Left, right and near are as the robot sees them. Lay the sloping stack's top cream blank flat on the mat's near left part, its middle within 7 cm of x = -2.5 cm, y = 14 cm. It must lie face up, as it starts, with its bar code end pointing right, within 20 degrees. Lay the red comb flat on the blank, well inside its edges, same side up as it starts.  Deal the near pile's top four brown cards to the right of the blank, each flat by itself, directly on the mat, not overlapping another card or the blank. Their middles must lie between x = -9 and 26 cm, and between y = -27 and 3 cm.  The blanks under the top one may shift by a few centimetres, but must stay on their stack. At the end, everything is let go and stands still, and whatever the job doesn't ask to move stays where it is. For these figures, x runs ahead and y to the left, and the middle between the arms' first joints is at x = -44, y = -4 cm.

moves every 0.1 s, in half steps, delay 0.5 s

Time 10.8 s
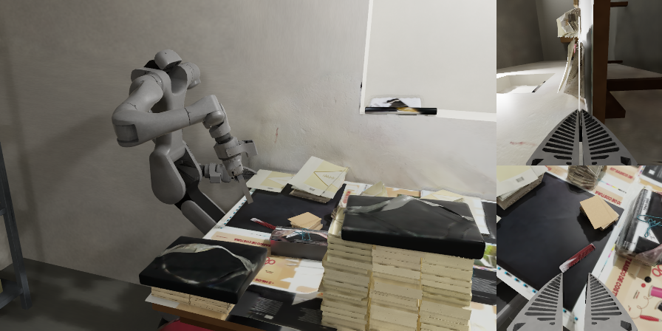C520 R502678636535594505517499401041e406609599 L510700756599500484500600502001e383637805

R521482492499500498500 L501512502498500501499
R512490493 L503512501
R504498500499498503500 L503510501496500501499
L503508503
Re505482496 L501504504
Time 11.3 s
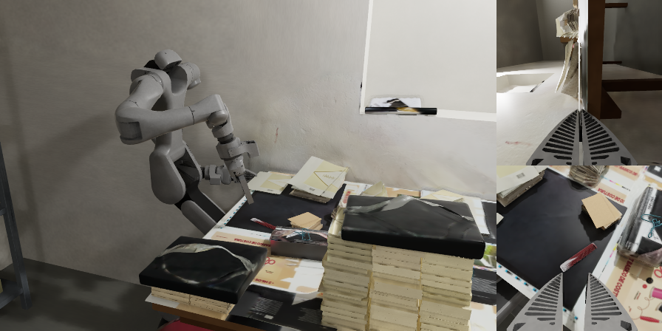C520 R502678637532595505519499402041e409607599 L510703756599501484499600501001e384638805

Re500482496
R512486493
R504498499
R494508502
R496506501
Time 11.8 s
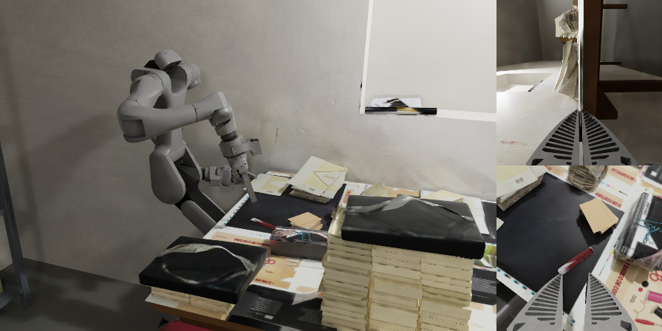C520 R505677636532595505519499402041e411606599 L510705756599501483499600499001e385639805

hold
hold
hold
hold
L500500500500500500517
